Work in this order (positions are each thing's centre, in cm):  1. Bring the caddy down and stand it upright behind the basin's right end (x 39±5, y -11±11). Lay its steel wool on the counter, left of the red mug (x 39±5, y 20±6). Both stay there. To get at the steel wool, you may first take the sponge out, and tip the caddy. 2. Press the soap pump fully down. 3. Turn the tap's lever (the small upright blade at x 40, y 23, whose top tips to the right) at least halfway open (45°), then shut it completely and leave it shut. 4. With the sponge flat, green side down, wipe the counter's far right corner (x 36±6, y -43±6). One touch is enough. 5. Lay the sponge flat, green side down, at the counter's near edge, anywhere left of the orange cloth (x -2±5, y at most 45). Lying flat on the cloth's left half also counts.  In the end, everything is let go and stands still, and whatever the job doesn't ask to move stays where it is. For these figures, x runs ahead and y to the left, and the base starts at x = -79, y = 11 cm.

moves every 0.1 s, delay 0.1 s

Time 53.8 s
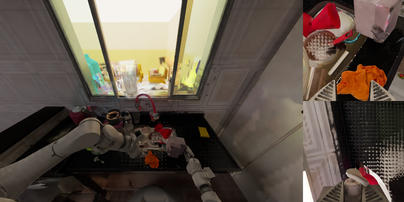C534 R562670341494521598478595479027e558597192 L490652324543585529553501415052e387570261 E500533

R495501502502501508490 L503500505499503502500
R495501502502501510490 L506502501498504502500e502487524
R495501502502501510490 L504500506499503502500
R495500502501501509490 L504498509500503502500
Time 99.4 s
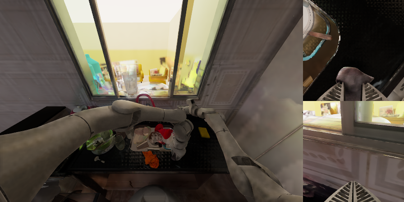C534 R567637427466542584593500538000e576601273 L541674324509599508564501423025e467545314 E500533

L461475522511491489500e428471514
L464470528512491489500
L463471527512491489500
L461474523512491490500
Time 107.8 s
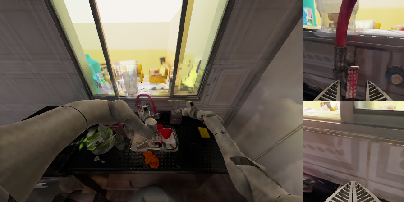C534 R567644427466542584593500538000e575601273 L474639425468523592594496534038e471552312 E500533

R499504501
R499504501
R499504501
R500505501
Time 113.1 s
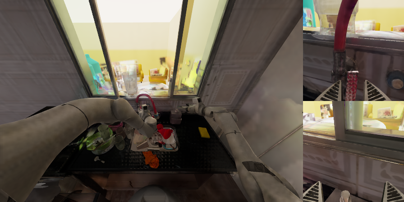C534 R576630421466542584593500538099e581602269 L473638428468523592594496534033e473551312 E500533

L499504501
L499504501
L499504501
L499504501e505500499
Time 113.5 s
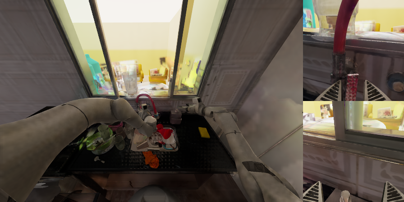C534 R576630421466542584593500538099e581602269 L472638429468523592594496534033e473551312 E500533

L499505501e505500499
L502500502
L500500502
L499501502
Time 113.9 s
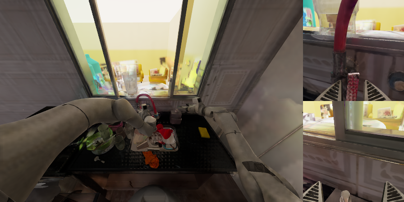C534 R576630421466542584593500538099e581602269 L472638429468524592594496534033e474551311 E500533

L498502503
L498502503
L499503502
L499504501
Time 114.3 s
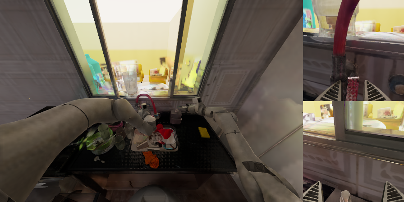C534 R576630421466542584593500538099e581602269 L472637431468523592594496534033e473551311 E500533

L499505500
L499505500
L499505501
L498505501
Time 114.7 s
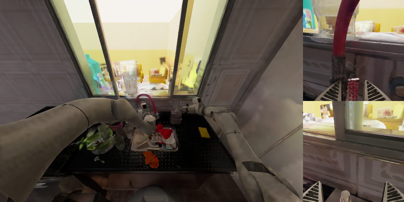C534 R576630421466542584593500538099e581602269 L471637432468523592594496534033e473551311 E500533

L498505500
L498505500
L498505501
L498505501
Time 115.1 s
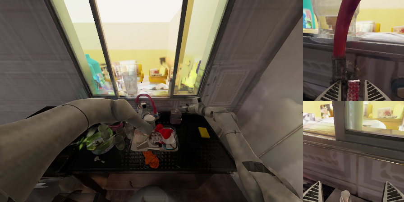C534 R576630421466542584593500538099e581602269 L470637432468523592594496534033e473551311 E500533

L499505500
L499505500
L500500500500500500500
hold
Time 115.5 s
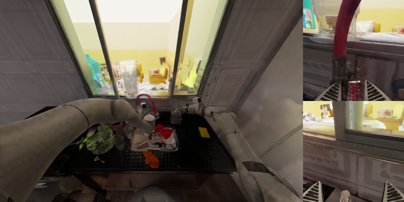C534 R576630421466542584593500538099e581602269 L470637433468523592594496534033e473552311 E500533

hold
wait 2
L499504499499500500495
L499507497499500500495
L501506500498504507495
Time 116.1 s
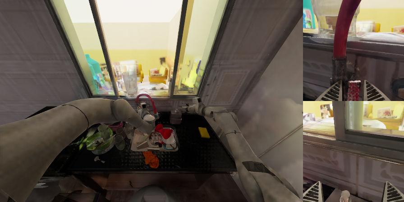C534 R576630421466542584593500538099e581602269 L470638433468523592594496534028e473551312 E500533

L504505502497509513495
L508504503496511515495
L509502504496511515500
L509502505497511515500
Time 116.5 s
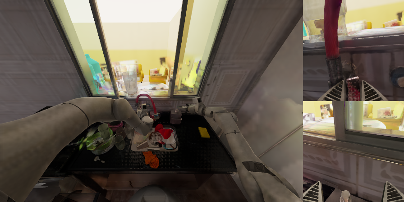C534 R576630421466542584593500538099e581602269 L471639433476521595596517521023e472551312 E500533

L510503505498511515500e493501503
L508503503499507509500e490501504
L499506502498505508500
L501507502498507511500
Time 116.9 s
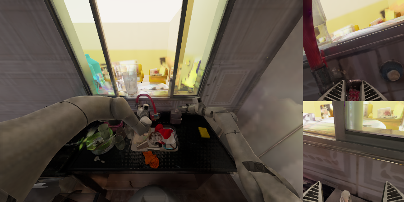C534 R576630421466542584593500538099e581602269 L473640435484520597594532509023e471551312 E500533

L504505502499506510500
L507504503499506509500
L507504503499507510500e488504504
L505505502499507510500e485504505
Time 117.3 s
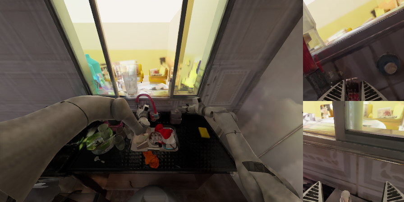C534 R576630421466542584593500538099e581602269 L477640436491518598589546499023e470552312 E500533

L493507501499502507500
L497506501500502506500
L501505501500504506500
L503506500500504506500e489504503
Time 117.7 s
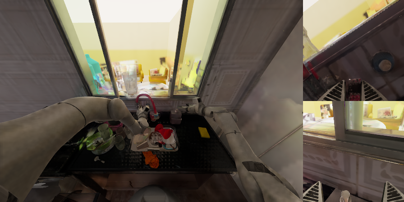C534 R576630421466542584593500538099e581602269 L475642436493518598584554496023e467552313 E500533

L504505500500504506500e487503503
L493508500499502506500
L497506501499502505500
L501504501500503504500
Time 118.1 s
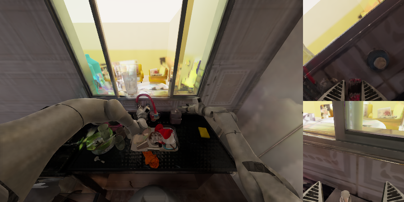C534 R576630421466542584593500538099e581602269 L476643437497517598580560492023e464553314 E500533

L502504501500503504500e492503502
L503505500500503505500e491503502
L496507500499502505500
L498507500499502504500
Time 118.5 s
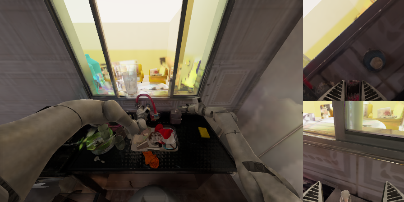C534 R576630421466542584593500538099e581602269 L477643437500517599576564489023e462554314 E500533

L501505501500503505500
L502505501500503505500
L503506500500502504500e493504501
L503504499e492503501
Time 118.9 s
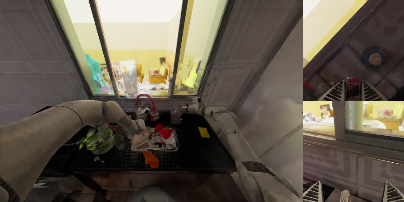C534 R576630421466542584593500538099e581602269 L479644438503516599572569487023e462555314 E500533

L494506498
L498504499
L500504499
L501503499
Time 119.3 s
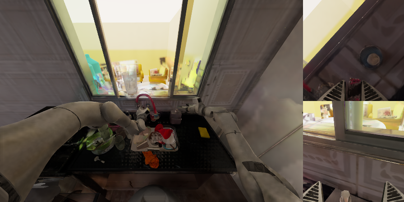C534 R576630421466542584593500538099e581602269 L477645437502516599571569487023e460556314 E500533

hold
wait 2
L498498499499497493500
L496495498499493487500
L494493498499491485500
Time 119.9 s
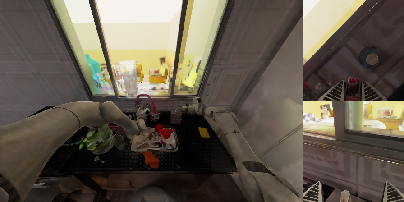C534 R576630421466542584593500538099e581602269 L477644437499517598577563489023e459555314 E500533

L493493498499490484500
L492494498500490484500
L492494497501490485500
L492497496500489485500
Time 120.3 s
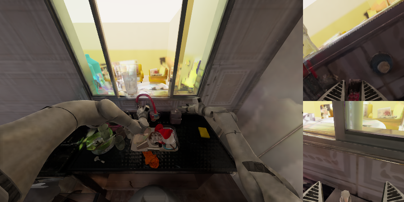C534 R576630421466542584593500538099e581602269 L475641436490518598590544501023e457553315 E500533

L493500495500489484500
L493500495501491486500
L492501495501492488500
L493502496501493490500e508501499
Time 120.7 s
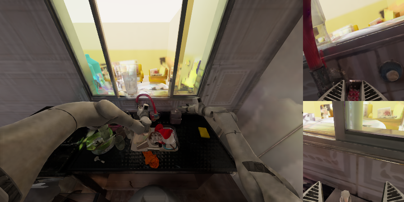C534 R576630421466542584593500538099e581602269 L473640434481521596596525514023e457553315 E500533

L497500497501494491500
L499497499501494491500
L497499499501494492500
L496500498501495493500
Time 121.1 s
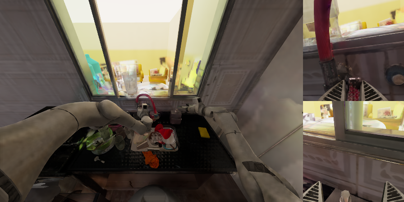C534 R576630421466542584593500538099e581602269 L472639433476522595597513522023e459553315 E500533

L496501498501495494500
L497501498501495494500e510501498
L497501498501496494500
L499498500502497495500
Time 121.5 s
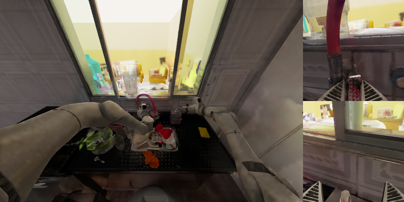C534 R576630421466542584593500538099e581602269 L470639432472523593596505528023e462554314 E500533

L498499499502496494500
L497501498501496495500e511499498
L497502498501496496500e513498498
L499497500502496495500
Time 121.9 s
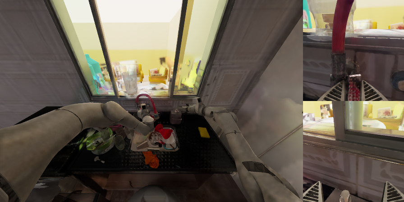C534 R576630421466542584593500537099e581602269 L470639432469523592595498532023e464554314 E500533

L498498500501496495500
L496501498501496494500
L496501498501496494500e511500498
L495502498501496495500e514499497
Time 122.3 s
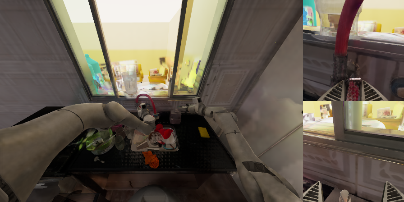C534 R576630421466542584593500538099e581602269 L470639432467524591593491536023e466554313 E500533

L497498499501497498500
L499498501
L498499501
L498500501
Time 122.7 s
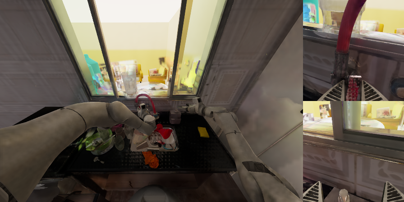C534 R576630421466542584593500538099e581602269 L469639431466524591592489538023e469554312 E500533

L498500501
L498500500
L498501500
hold
L501501501499503504509
L504500503498506509509
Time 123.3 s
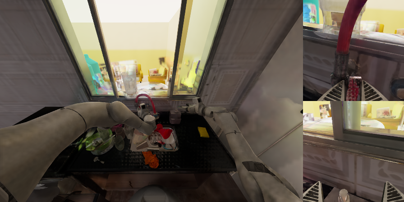C534 R576630421466542584593500538099e581602269 L469639431466524591592490537027e469553313 E500533

L510494496498505506514
L517487488499503502511
L518482485500502500515e516477501
L519482486501501500511e519478499
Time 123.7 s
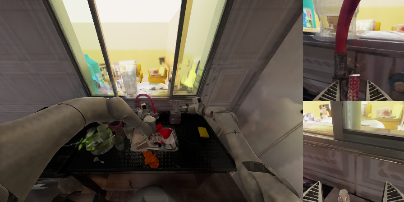C534 R576630421466542584593500538099e581602269 L470637426467525591594497535044e470548313 E500533

L519485494502502500506
L510495499
L505498501
L505499501
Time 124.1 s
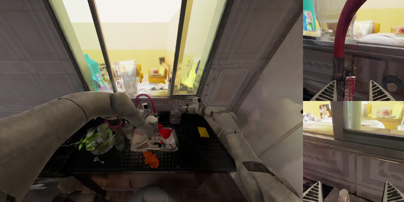C534 R576630421466542584593500538099e581602269 L474633424467523592594497535049e474545313 E500533

L505499501
L503500501
hold
hold
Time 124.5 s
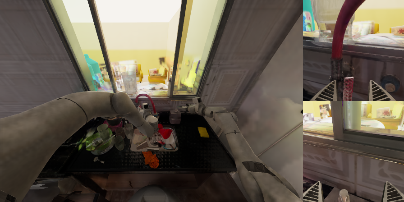C534 R576630421466542584593500538099e581602269 L475633425468523592594497534049e471539314 E500533

hold
L488485489495505499500
L476469478490509498500
L464453476489510498500e450407512
L462449478490510498500e446409499
L463450478490509497500
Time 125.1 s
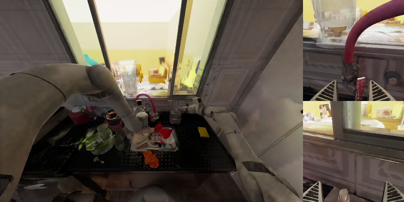C534 R576630421466542584593500538099e581602269 L465621413483538591598499519049e455514315 E500533

L465452477490509498500
L466452476490509498500
L469452476490509497500
L470451477491510497500e431443431
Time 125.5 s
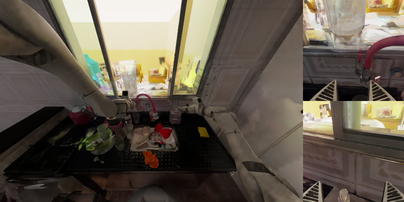C534 R576630421466542584593500538099e581602269 L452606402497554584600499504049e430487302 E500533

L470450478491510497500e404472414
L482467488495505497500
L490483497e470501473
L495495500
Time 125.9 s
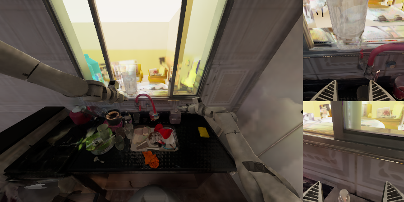C534 R576630421466542584593500538099e581602269 L445593396506560580600496495049e408476282 E500533

L498500500
L498501500e503499502
Le504498502
hold
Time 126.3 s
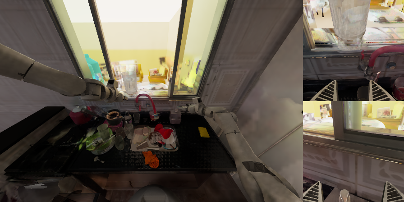C534 R576630421466542584593500538099e581602268 L444593396506560580600496495049e406477281 E500533

hold
R512509496498504500500e500502496
R543534481492514501500e499507485
R577566456485525502500e497512471
R596590425478531500500e495514461
R595595401475531498500e495513458
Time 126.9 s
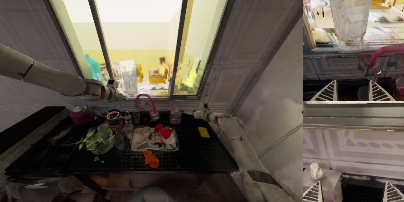C534 R606652405493557582600504506099e581605260 L444593396506560580600496495049e406477281 E500533

R578579397477526498500e496510461
R547552424484516499500e497506473
R516522466493506499500e498502488
R501506492
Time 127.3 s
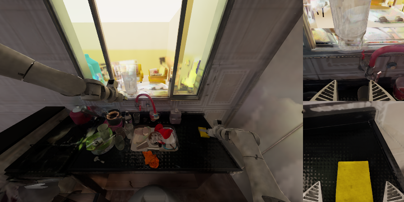C534 R628673375514574566598500479099e579608249 L444593396506560580600496495049e406477281 E500533

hold
hold
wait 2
R499505503
R500509505500499501500
